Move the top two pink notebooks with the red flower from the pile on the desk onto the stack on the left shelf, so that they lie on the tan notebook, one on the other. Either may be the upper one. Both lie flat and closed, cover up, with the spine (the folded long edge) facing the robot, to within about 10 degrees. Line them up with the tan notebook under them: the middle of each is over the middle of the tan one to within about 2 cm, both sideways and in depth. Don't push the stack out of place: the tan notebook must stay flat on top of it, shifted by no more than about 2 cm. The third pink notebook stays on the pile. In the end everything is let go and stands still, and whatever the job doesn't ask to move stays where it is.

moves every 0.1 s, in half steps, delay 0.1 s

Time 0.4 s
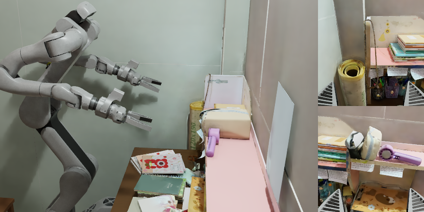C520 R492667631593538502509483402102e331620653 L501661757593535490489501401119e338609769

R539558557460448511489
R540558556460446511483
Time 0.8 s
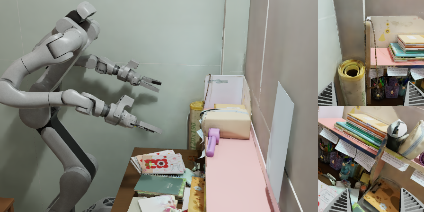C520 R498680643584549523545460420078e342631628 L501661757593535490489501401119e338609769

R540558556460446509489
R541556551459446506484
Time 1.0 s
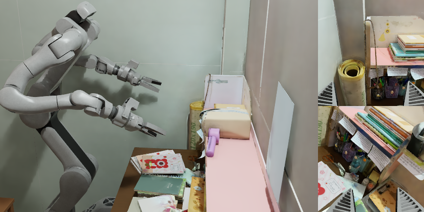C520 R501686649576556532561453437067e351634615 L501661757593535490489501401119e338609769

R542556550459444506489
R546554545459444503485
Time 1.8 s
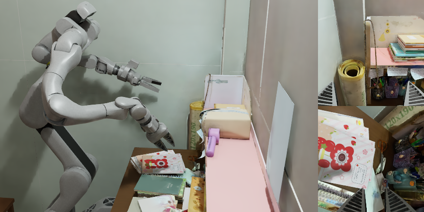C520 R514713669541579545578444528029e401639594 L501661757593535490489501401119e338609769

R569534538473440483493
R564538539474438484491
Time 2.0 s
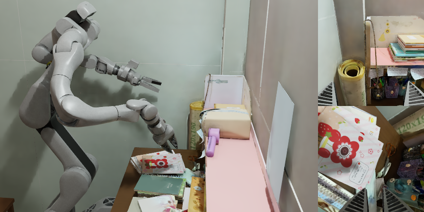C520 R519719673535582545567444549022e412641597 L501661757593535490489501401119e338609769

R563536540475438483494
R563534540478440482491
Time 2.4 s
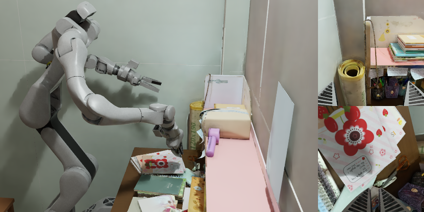C520 R528730680524587544532450581010e435641609 L501661757593535490489501401119e338609769

R556536545477438484500
R551526542481446485500
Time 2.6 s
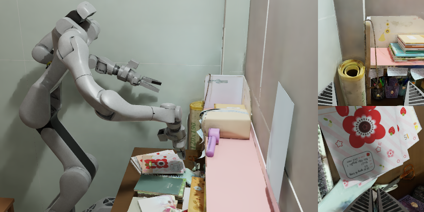C520 R532736684519589541510457590005e446638616 L501661757593535490489501401119e338609769

R544520538486456489500
R531512525491470492495
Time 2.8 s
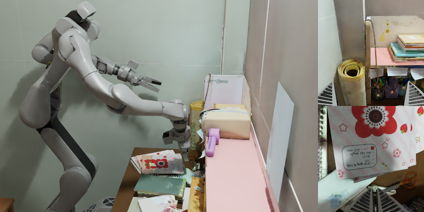C520 R536739687516591539494461592005e454635624 L501661757593535490489501401119e338609769

R523502519494482495495
R512500507497492497500
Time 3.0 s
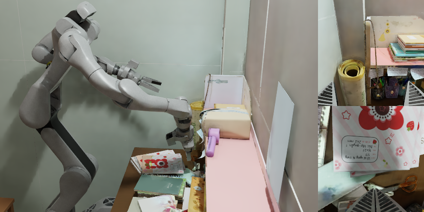C520 R538740689515591538487463592000e458633628 L501661757593535490489501401119e338609769

R503498503
hold
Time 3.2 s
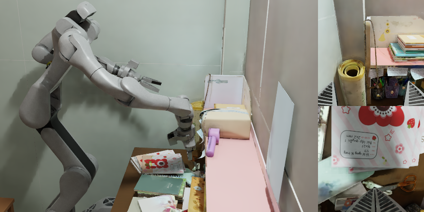C520 R539739690515591539486463592000e459632629 L501661757593535490489501401119e338609769

R498502496
R498504496
R498504496
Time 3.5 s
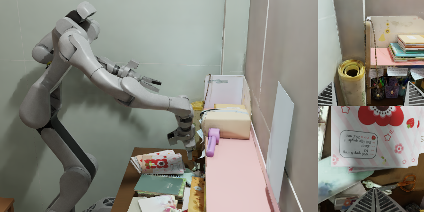C520 R539739690515591538486464592000e459632629 L501661757593535490489501401119e338609769

hold
hold
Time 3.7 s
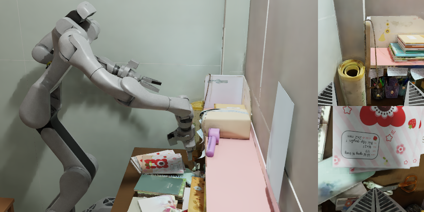C520 R539739689515591538486464592000e459632629 L501661757593535490489501401119e338609769

hold
R498518499
R496536499
R496542499 Le503496528
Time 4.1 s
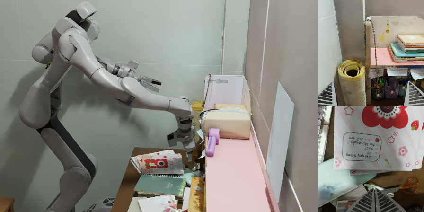C520 R538743689515591538485464592000e459633630 L501661757593535490489501401119e338609769

R489540501 Le504494534
R473524499
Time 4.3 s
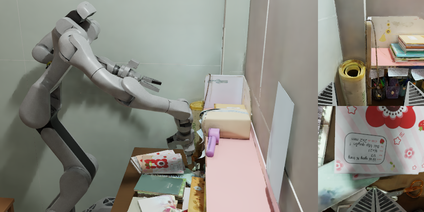C520 R537746689515591538485464592000e458634631 L501661757593535490489501401119e338609771

R460510496
R457502493
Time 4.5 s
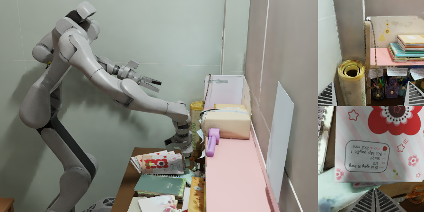C520 R534747689515591538485465592000e456636628 L501661757593535490489501401119e338609772

R455504492 Le503494525
R462502493 Le504494527
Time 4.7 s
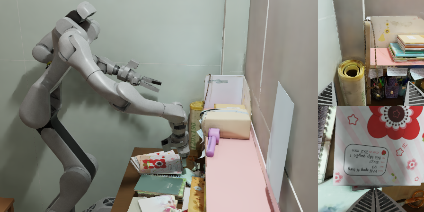C520 R529748688515591538484465592000e452637624 L501661757593535491490501401119e338608773

R469502493
R486492499
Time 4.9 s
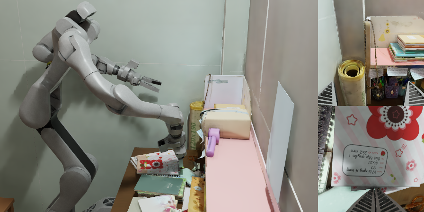C520 R526748687515592538484465592000e450638621 L501661757593535490489501401119e339608774

R497482500
R503456503504506498500 L498502490507504495500
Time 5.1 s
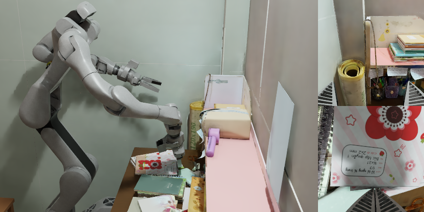C520 R526746687515591538485465592000e448639619 L501661757593535490489501401119e339608775

R500438500507508498500 L496506479513508490500
R469444490517520495514 L492512462521514484489
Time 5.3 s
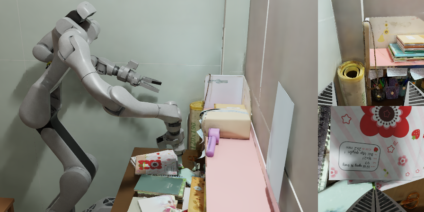C520 R526740688517590539487463592000e446639615 L501661755594532489487506401119e339608776

R444452480526530493507 L491512454526518480489
R414486466531536494507 L489514450528518479486
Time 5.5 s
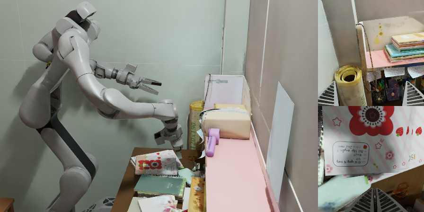C520 R523733687525585546494454589007e436640607 L500663751595527486482516403107e340608779

R405504464531538494500 L492512450526518477492
R397512465529538495505 L493510448526518477488
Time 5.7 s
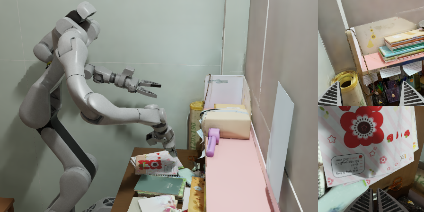C520 R515732685534579552503444583007e420640599 L498664746596521483477527407099e341610781

R397510465531538494505 L493508448527518476492
R398512464531538494508 L493508448527520476488
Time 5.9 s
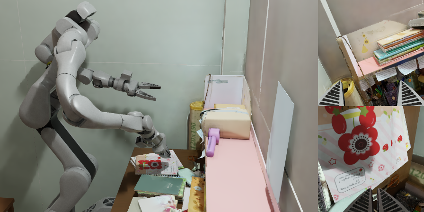C520 R507731683544571556511434574010e405637593 L497666741597515479474539412091e343613783

R398514464529538495506 L493508448527520476492
R402510465528536494508 L493508451527518476488
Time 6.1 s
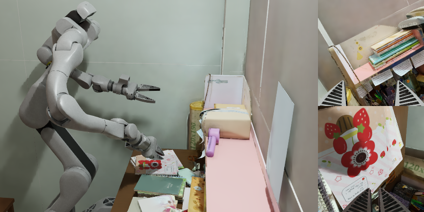C520 R498731680553563557519426564014e392634590 L496667736596510473472550418082e346616785

R404508466529536493506 L493508451526518477492
R405506464531538494508 L495508449526518477489
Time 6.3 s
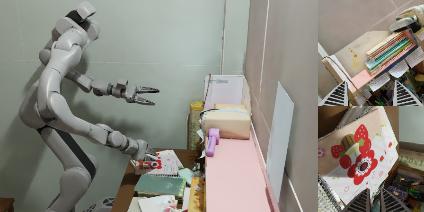C520 R490730678562554557522418553018e382631590 L495668731594505468471560425074e348619786

R407508463531540494506 L495508449527518476492
R410512465531540494508 L495508449527520476488
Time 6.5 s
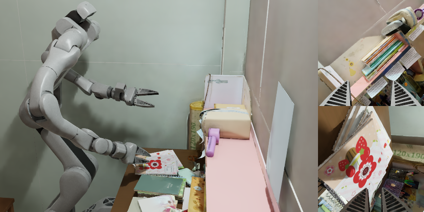C520 R481730674571545554526412540023e373629592 L494670726592501462472570434066e351622788

R408518467531538494506 L493508451526520477492
R410540471529538495506 L495508452527518476488
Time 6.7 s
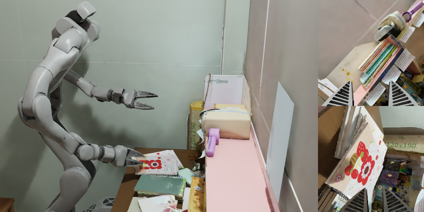C520 R473730671579537549527407526027e365631597 L493671720589498455473578443058e354625789

R416560473529538495500 L495508452527518476492
R438566481524530496500 L496506458522516479491
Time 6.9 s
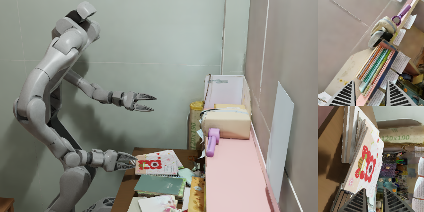C520 R465735668586529542526404513029e360635606 L492672715586496449477585454050e357627790

R455564492517522498500 L496504463519514482495
R478546492511514499500 L497502472514510486494
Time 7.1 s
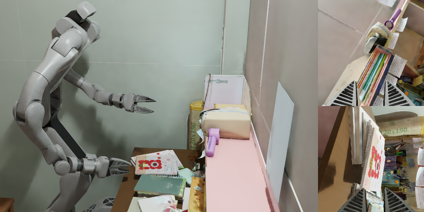C520 R460741667589526537526404505030e358639614 L491673712583495445480590461045e359629791

R488534496508510499500 L499500482510506490500
R497518495504506498500e501518537 L503500493507502495500
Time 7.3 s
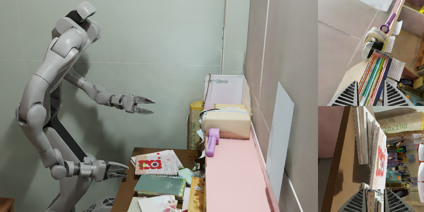C520 R458745667590525535526403502030e358642619 L491674709582494442482592465042e360630792

R500508497e495506522 L504496498
R501502496 L503494500
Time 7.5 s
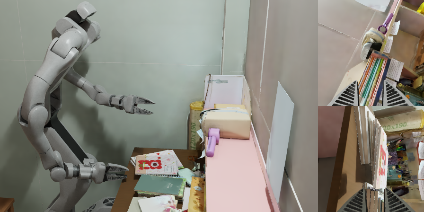C520 R458746667591524535525403500030e358643622 L491674709582495442482592466042e361630792

R498500496 L503494500
R499500494 L503496500
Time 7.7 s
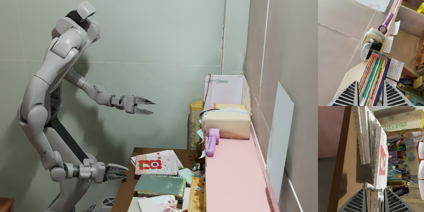C520 R458746667591524535525403500030e358644622 L491674709582495442482592466042e361630792

R501500496 L503496500
R501500496 L503496500
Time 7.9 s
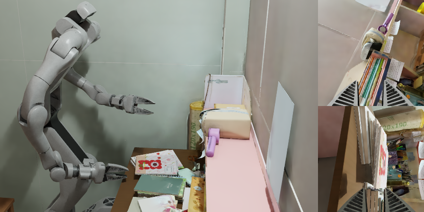C520 R458746667591524534525403500030e358643622 L491674709582494442482592466042e361630792

hold
hold
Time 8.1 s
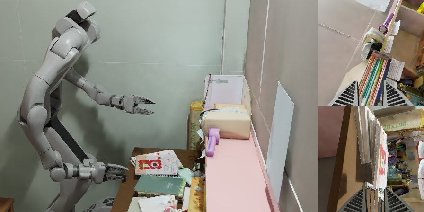C520 R458746667591524534525403500030e358644623 L491673709581494442483592466042e361630792

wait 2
R518508507501502496500
R536514513503502493500
R551512526506500489500
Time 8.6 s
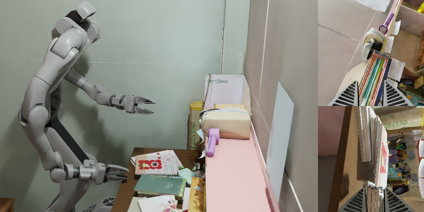C520 R461747667592522533523403500030e361646626 L491673709581494442483592466042e361630792

R556508530505500491500
R560502528502500494500
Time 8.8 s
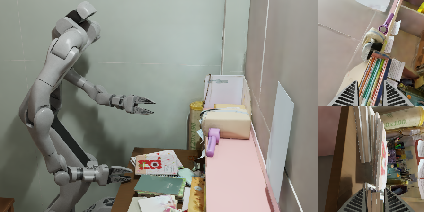C520 R466749669592519533520402499030e365650629 L491673709581494442483592466042e361630792

R557498528e521516528
R547498525e514512524
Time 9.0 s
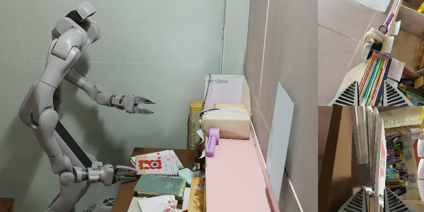C520 R472749672593517534519402499030e368652632 L491673709581494442483592466042e361630792

R539500519
R526498516
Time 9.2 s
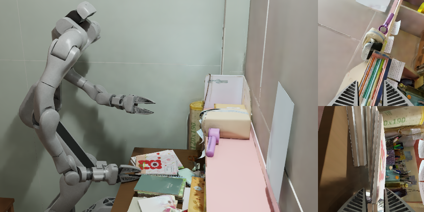C520 R475749673593518534519402499030e369653634 L491673709581494442483592466042e361630792

R524496509
R515496507501500498470
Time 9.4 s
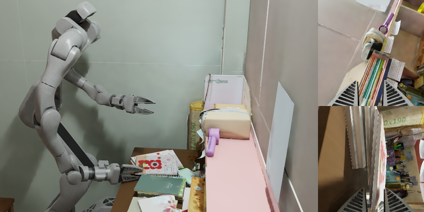C520 R477749674593518534519402498030e370653634 L491673709581494442483592466042e361630792

R509498505501500498470
R503500503502500501483
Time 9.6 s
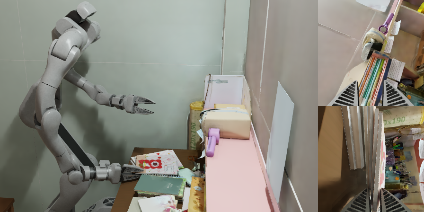C520 R478748674593517533519402498017e370653635 L491673709581494442483592466042e361630792

R502500501502500501483
R500502500500500500484
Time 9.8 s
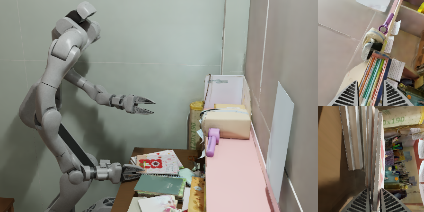C520 R478748675593517534518402497016e370653635 L491673709581494442483592466042e361630792

R498504499
R500504500
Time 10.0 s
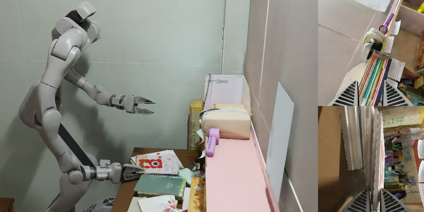C520 R478748674593516533518402497016e370653635 L491673709581494442483592466042e361630792

hold
hold
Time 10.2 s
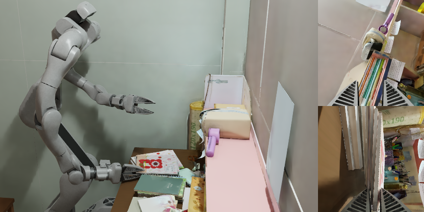C520 R478748674593516533518402498016e370653634 L491673709581494442483592466042e361630792

hold
R500486500 L498502496501502498500
R499468502500500497490 L496502489
R497434495502500491490 L495508481503504497500
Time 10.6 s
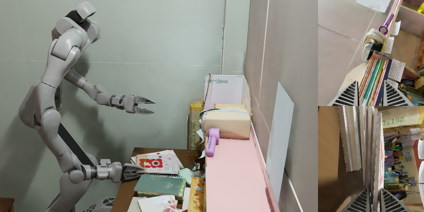C520 R479745675593516534518402497015e368652633 L491673708581493441483593467042e361630792

R498410493502498488485 L496512479505506497500
R506398487499490489487 L498512480507506495500
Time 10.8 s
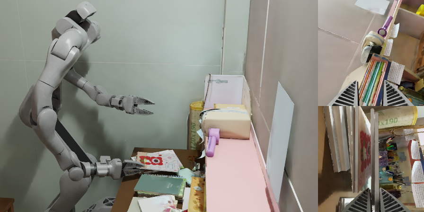C520 R479738675593513534515401497013e365649628 L491674706579493440484594468042e362631792

R516388480498484490487e465452420 L495512478507506495500
R532388464497474495488e489444393 L496512479505506497500
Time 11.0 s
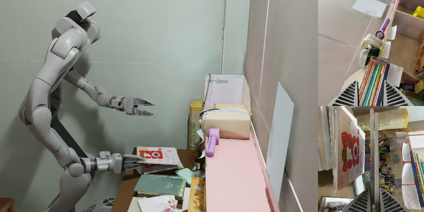C520 R482727672592511538512401499013e362645620 L490675703578493438485595471042e364632792

R533392465498464499490 L498512477505506497500
R544392456496460499490 L496514476507506495500
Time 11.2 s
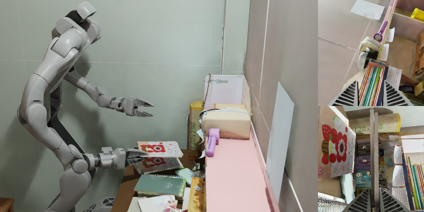C520 R485718668587512549513401501012e363639608 L490675701576493436486595473042e365633792

R549392455494460498490 L496512479507504495500
R551392456494458498490 L496512479505504497500
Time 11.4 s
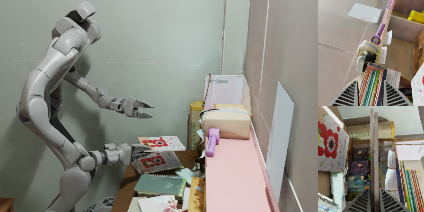C520 R490708663579514560513401505012e369632596 L489676698575493434488596476042e366634792

R552390455496458499490 L496512479505506497500
R556388453496460499490 L496512479507506495500
